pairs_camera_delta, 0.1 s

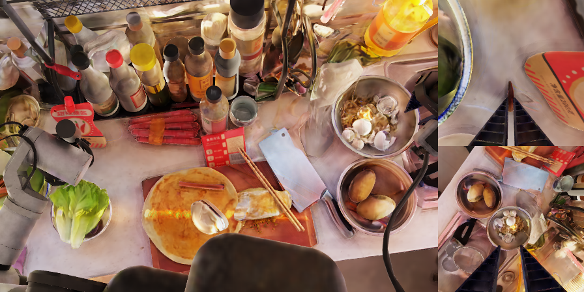R 352 -53 804, -19 23 96, -75 -66 1, 32. L -355 44 1101, -21 6 97, 58 -79 18, 10. Camera 1096, 0 -22 -98

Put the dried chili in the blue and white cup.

R: position x=+0 y=+0 z=+0 grip=+1 | L: position x=+4 y=-2 z=-14 rotation rx=-0.5 ry=+0.0 rz=+3.2 grip=-2
